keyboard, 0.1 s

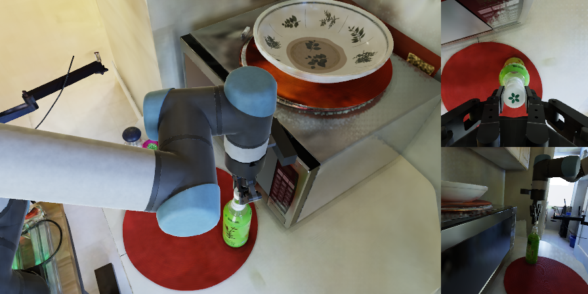R 44 607 352, 0 100 -1, 30 -1 -95, 27. Camera 850, 0 79 61, 100 0 0

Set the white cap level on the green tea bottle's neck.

> f3 x27
